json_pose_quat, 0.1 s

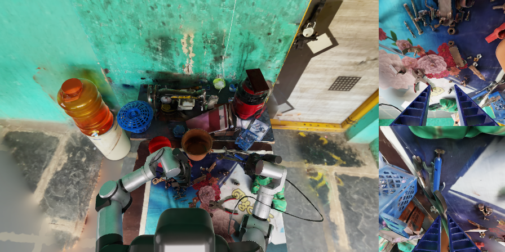R 488 -343 96, 46 14 -88, -83 42 -37, 12. L 373 -46 147, -2 -30 -95, 100 -8 1, 41. Camera 33 -45 1310, 50 1 -87, -1 -100 -1
{"right": {"position": [0.488, -0.343, 0.096], "rotation": [0.238, -0.534, 0.808, -0.072], "gripper": 0.012}, "left": {"position": [0.373, -0.046, 0.147], "rotation": [0.107, 0.727, 0.669, -0.112], "gripper": 0.041}}

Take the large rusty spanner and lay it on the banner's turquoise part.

{"right": {"position": [0.489, -0.344, 0.098], "rotation": [0.241, -0.533, 0.808, -0.073], "gripper": 0.000}, "left": {"rotation": [0.107, 0.727, 0.669, -0.111], "gripper": 0.040}}
